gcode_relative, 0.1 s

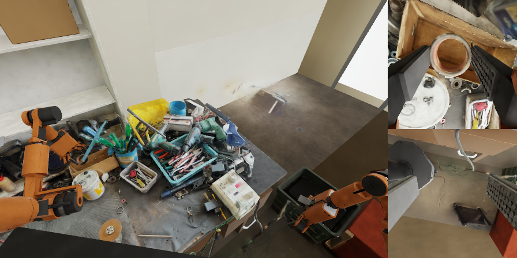R 365 -319 173, 12 16 -98, 81 -59 0, 73. L 524 630 151, 22 2 -98, 88 -44 19, 47. Base. Head 8 44. Camera 55 10 874, 72 10 -69, 14 -99 0

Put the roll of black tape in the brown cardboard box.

T2 G91 G1 X2.7 Y-2.0 Z-6.4 A0.0 B0.2 C-1.2 S1.2
